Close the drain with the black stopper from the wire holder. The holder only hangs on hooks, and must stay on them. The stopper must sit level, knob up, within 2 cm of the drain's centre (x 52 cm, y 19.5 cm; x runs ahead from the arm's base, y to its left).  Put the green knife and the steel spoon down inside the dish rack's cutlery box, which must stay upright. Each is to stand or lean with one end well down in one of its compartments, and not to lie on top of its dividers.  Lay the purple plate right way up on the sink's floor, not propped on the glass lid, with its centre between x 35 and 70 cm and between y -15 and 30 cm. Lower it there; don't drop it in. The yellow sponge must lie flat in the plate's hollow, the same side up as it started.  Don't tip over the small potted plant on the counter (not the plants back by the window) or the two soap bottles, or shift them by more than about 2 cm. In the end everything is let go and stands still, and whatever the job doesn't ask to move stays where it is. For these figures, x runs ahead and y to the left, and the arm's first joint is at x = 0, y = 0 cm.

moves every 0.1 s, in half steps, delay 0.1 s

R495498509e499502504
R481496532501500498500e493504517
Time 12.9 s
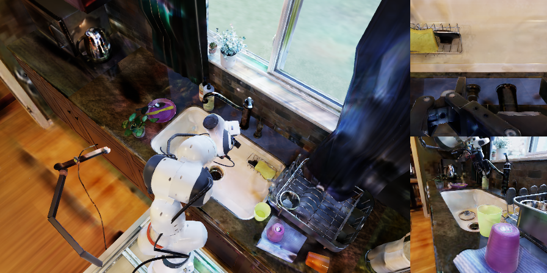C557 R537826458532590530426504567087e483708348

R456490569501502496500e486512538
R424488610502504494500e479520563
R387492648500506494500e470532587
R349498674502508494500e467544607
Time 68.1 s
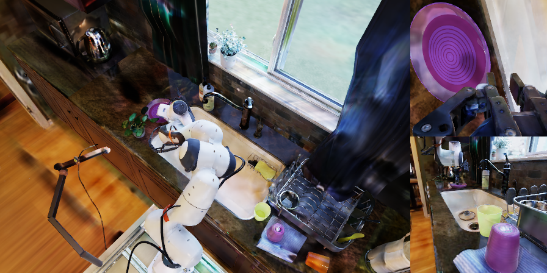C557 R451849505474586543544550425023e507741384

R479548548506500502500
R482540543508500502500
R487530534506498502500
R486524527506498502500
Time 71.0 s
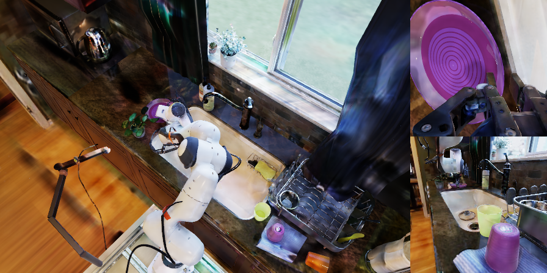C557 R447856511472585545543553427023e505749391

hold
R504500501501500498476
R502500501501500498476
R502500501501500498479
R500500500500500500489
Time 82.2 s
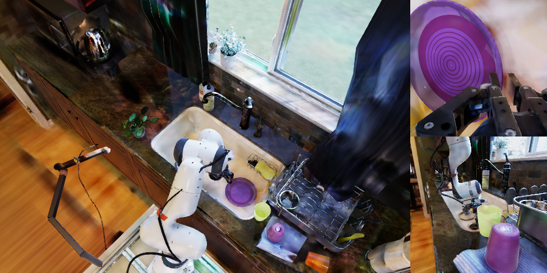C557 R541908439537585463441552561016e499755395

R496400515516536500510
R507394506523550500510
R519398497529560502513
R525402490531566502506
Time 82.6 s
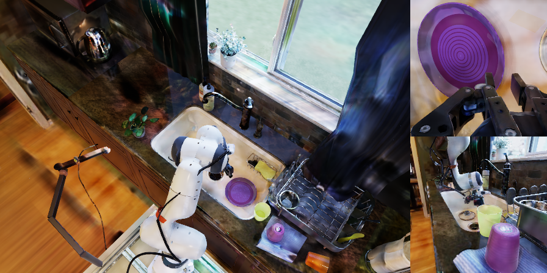C557 R543892442530588464456546577030e500745390

R532410488532568505510
R536416489534568505506
R546424492534568503512
R553432496537568502508
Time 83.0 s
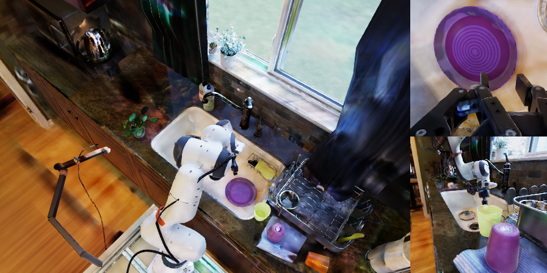C557 R548880440520592468480536591041e503736383

R563444498537568502514
R571452499537568502509
R582460497537568502515
R592464498537568500508
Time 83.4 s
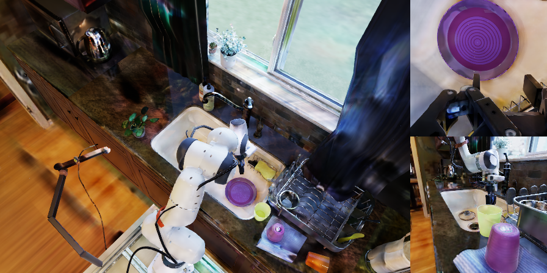C557 R558872438511597477511522597057e506731375

R596466497537568500515
R600466498538568498508
R600466498536566497514
R600466498536564497508
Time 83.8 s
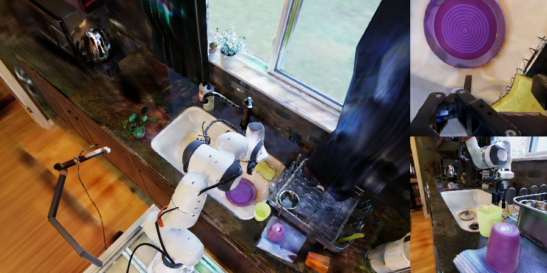C557 R572866437505599490541507591074e511728370

R589470499532558498511
R581474501528552497505
R563480505521540498505
R551486510519532497500
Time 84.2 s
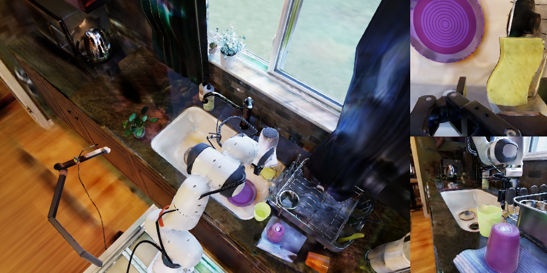C557 R583862434505600501564496577086e514727366

R536492512513522497500
R527496514511514497500
R521498514509510498500
R519498514507508498500
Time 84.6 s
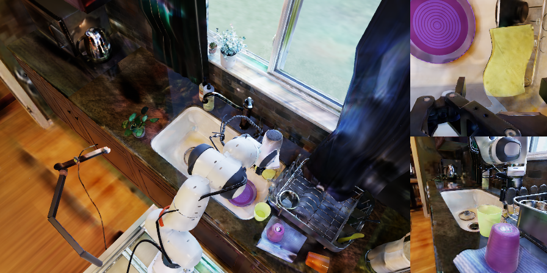C557 R585861434505600503567494574087e514727365

R519500514507508498500
R519500514507508498500
R518500511507506498500
R514502508504504499500
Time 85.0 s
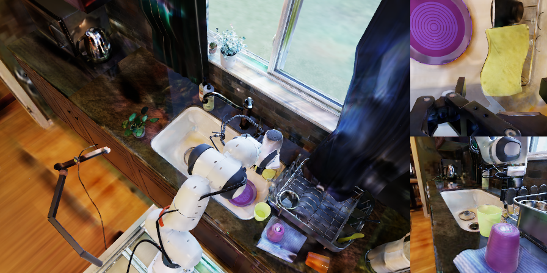C557 R586860435506600505569492572087e514727365

R509506505
R505506505
R501508504
R501506504
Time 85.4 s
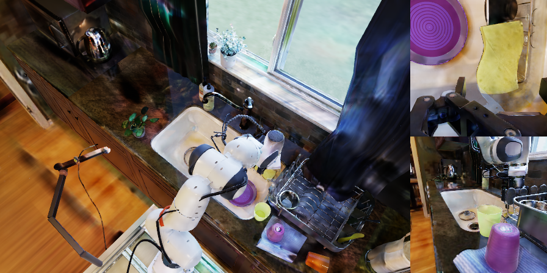C557 R587861436506600506570491571087e515727365

R499504502
hold
hold
hold
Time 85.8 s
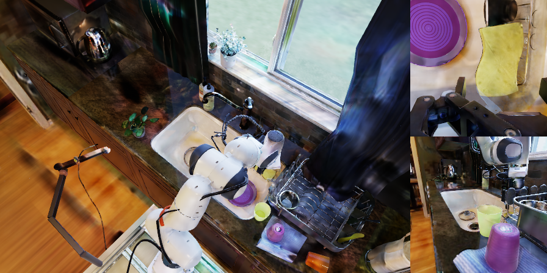C557 R587861436506600506570491571087e516729366

hold
R501514504
R501532511500504500500
R502558515
R503578519500506500500
R504580516
R505574514
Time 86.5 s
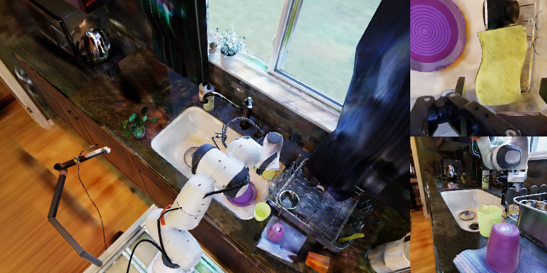C557 R587871438505600506571492570087e519733369

R504558509
R504542507
R502524507
R502510507
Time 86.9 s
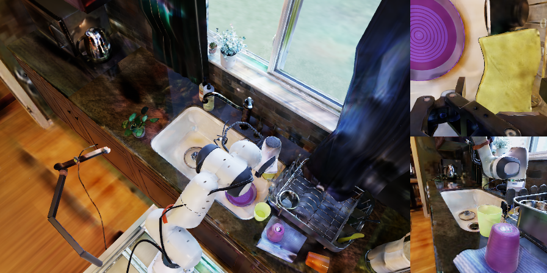C557 R588878438505600506572492569087e521737371

R501502504
hold
hold
hold
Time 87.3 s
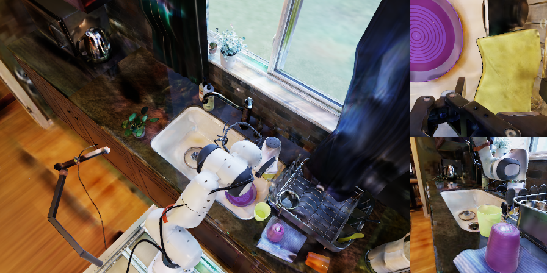C557 R588878439506600507572491569087e521738372

hold
R498500501498500499460
R498500501498500499460
R500500500498500499460
R501500498498500499460
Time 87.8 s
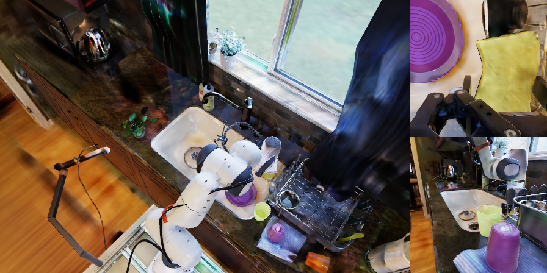C557 R587878439506600507572491569062e521738372

R503500497498500499460
R504500495498500499460
R504500495498500499460
R501500496498500499460
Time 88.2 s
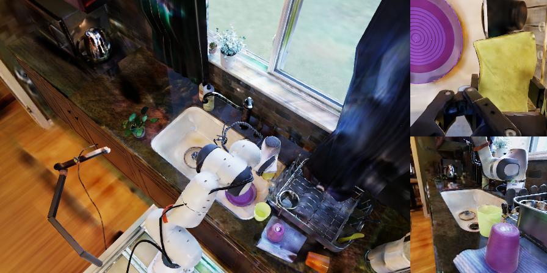C557 R588878439506600507572491569059e521738372

hold
hold
hold
R497480495
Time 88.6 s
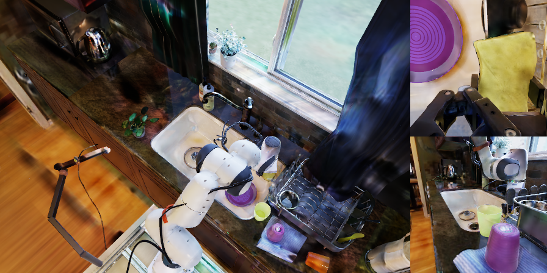C557 R588878439506600506572491569059e520737372

R493458494
R462446473498486501490
R429438449498474501490
R387454421495456503490
R355472400495442505490
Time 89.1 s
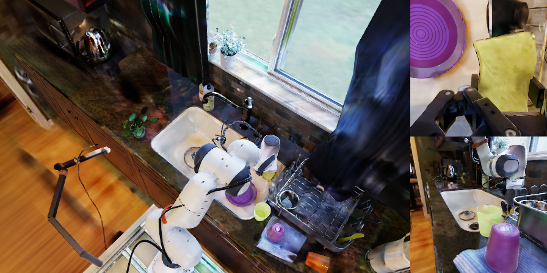C557 R583873436505600505566493575059e518733369

R359512408495432503490
R375546418497426503490
R407582439498424501490
R428606460499424504490
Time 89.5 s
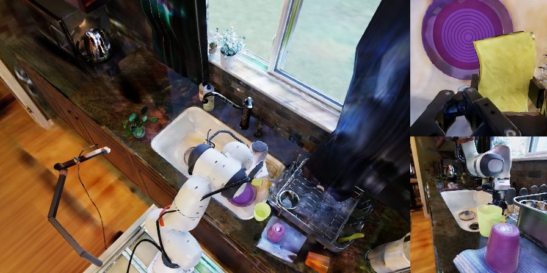C557 R565879425502600501538499592059e516729366

R450620478499430502490
R461628489501436504490
R475626499503452503490
R490620508504468501490
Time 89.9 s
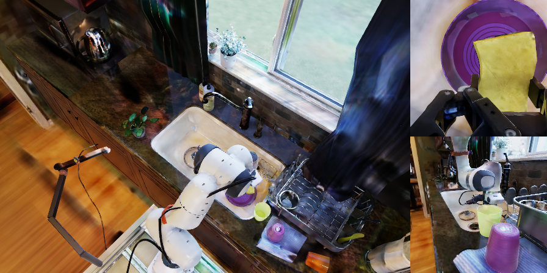C557 R556899420500600497507503600059e521738371

R503598511506480500490
R509578513506488500490
R511554513506490500490
R510538515505492497490
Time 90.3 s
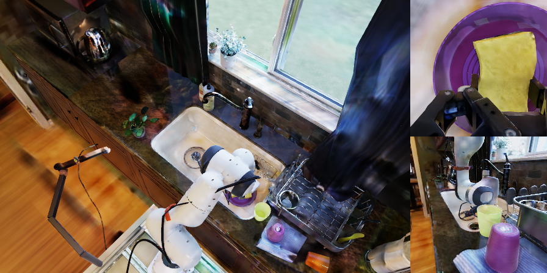C557 R556910419499600498503502600059e525747375

R508520515505492497490
R507508512505494497490
R505500512505494497490
R504498509505494497490
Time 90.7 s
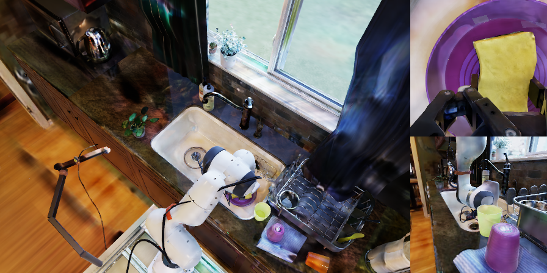C557 R557913420499600498503502600059e527750376

R502498509504494499490
R500498506504494499490
R500500506504496499490
hold
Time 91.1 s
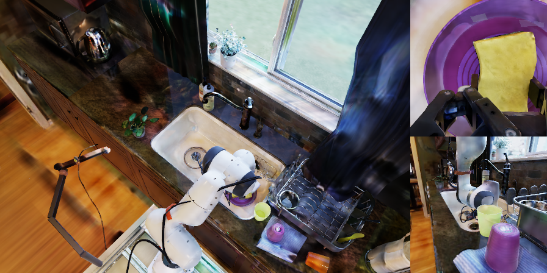C557 R557913421500600499501501600059e527750377

hold
hold
hold
hold
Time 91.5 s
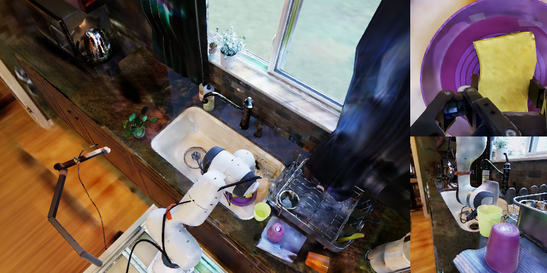C557 R557913421500600500500500600059e527751377

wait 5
R496498499
R496498499
R496498499
hold
hold
hold
hold
R498498499500500500519
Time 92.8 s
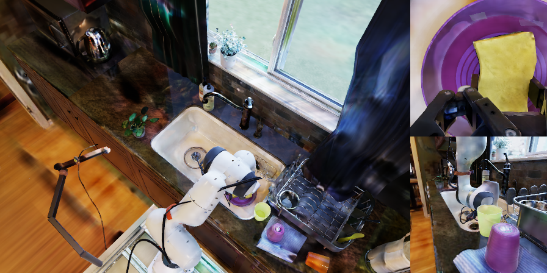C557 R557913421500600500501500600059e527751376

R498498499500500500519
R500498500500500500519
R502496501500500500512
R504496501
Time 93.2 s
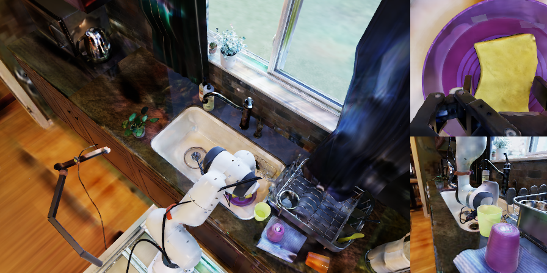C557 R557913421499600500500500600078e527751376

R504496501
R504496501
R501496502
hold
hold
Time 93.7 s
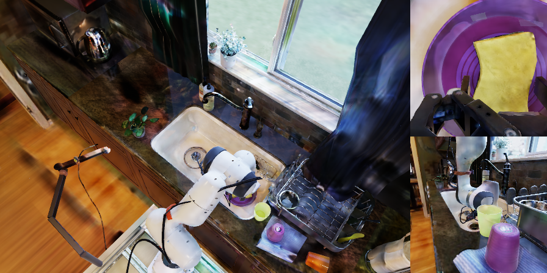C557 R557913421500600500501500600078e527750376

hold
R501482498
R501462498
R501426502500492500500
R503398505498482499500
R506374510497464497493
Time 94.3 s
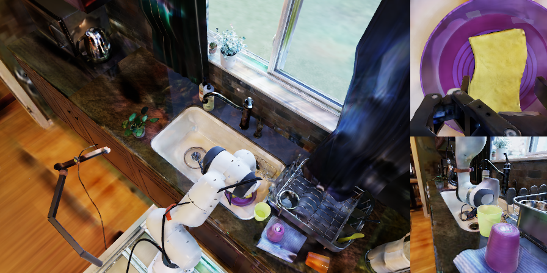C557 R558906424501600502497498600078e526745373

R508360515497450497493
R512354518497442495490
R513356520497436495495
R525368536497434495490
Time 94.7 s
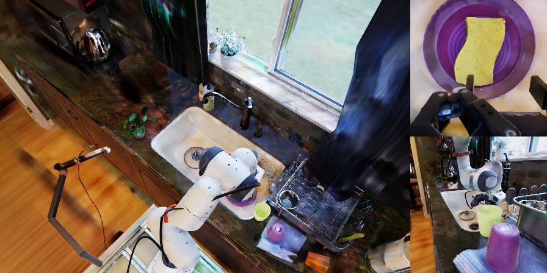C557 R561886429503600504470497595065e523734365

R536382551497434495494
R555416581497438495488
R572448609497444497492
R574484616496456499491
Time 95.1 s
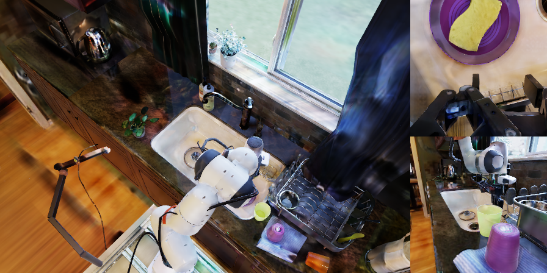C557 R567869438506600505441499580051e521728359

R572512615498468501500
R559530595499478502500
R547538577499486504500
R529534552497492503500
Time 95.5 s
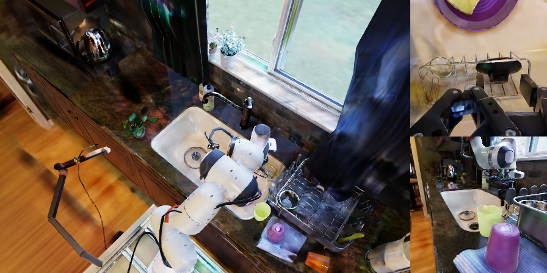C557 R576867451506600506429500571047e526734362

R517526536497496503500
R508518525
R501514519
R500514515
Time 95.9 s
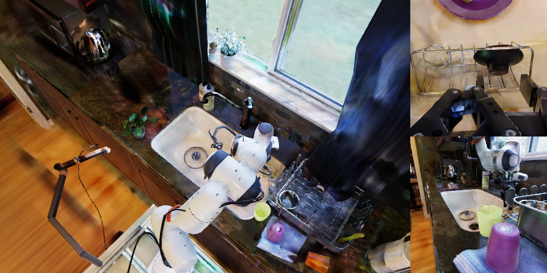C557 R578869453505600507428499570047e528738364

R499514512
R499514512
R502510509
R503506505
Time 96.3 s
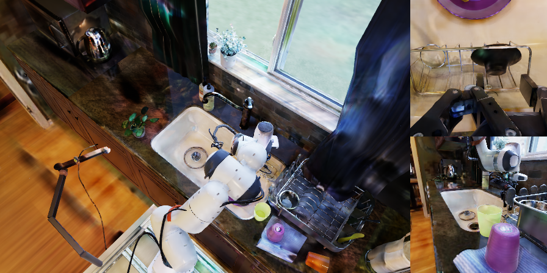C557 R577870455504600505428499569047e528739364

R504502499
R503500497
R502498494
R501498496
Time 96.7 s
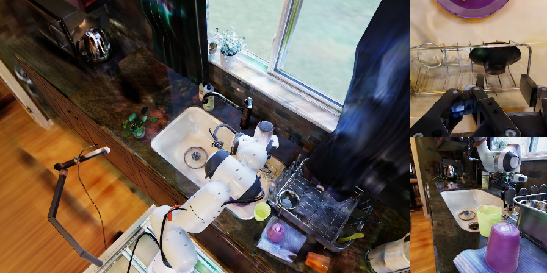C557 R578871455504600505428499570047e529740365

R499498496
R499496498
R499496498
R499496498
R499496498
R499496498
R499496498
R499496498
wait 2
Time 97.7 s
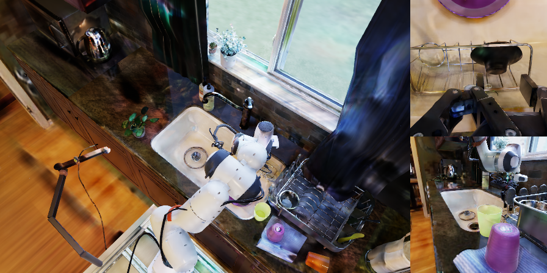C557 R578870455504600505428500569047e529740365

R497500497
R497502497
hold
hold
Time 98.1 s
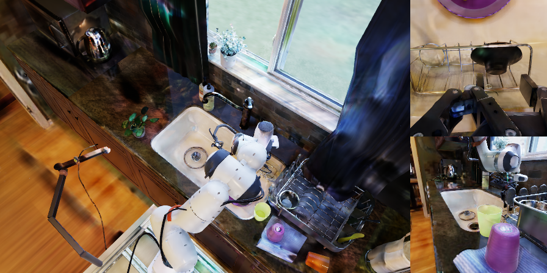C557 R578870455504600505428500570047e528740365

R505518505500506500500
R509534511500512500500
R511556513500512500500
R511572520502510501500
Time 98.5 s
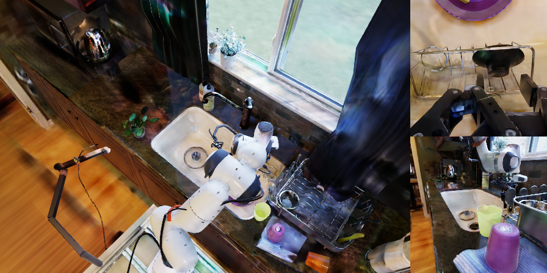C557 R578873454505600503432501573047e529741367

R512572524504506499500
R514564526
R514552525
R514544525
